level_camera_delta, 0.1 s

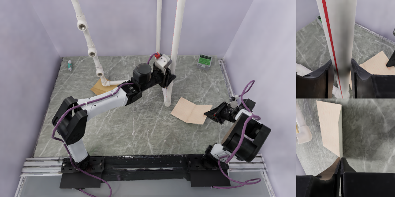R 340 870 439, -44 64 63, 56 74 -36, 1. L 125 654 533, 81 9 58, 59 -8 -80, 25. Camera 944, 2 85 52, 100 -2 0

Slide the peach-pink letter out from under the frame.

R500500500500500500499 L501496502502500499475
